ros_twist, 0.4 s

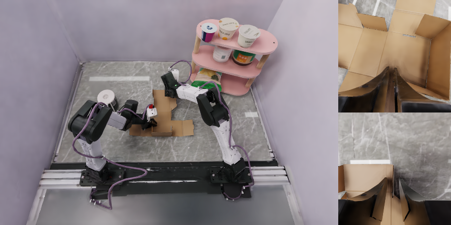R 507 -30 20, 71 2 -70, 1 -100 -2, 28. L 289 60 21, 17 -87 -46, -98 -19 -1, 12. Camera -187 17 949, 51 -3 -86, -2 -100 3

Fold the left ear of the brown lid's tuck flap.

right_twist: {linear: {x: 0.000, y: 0.000, z: 0.000}, angular: {x: 0.00, y: 0.00, z: 0.00}}
right_gripper: {position: 0.028}
left_twist: {linear: {x: 0.000, y: 0.000, z: 0.000}, angular: {x: 0.00, y: 0.00, z: 0.00}}
left_gripper: {position: 0.013}
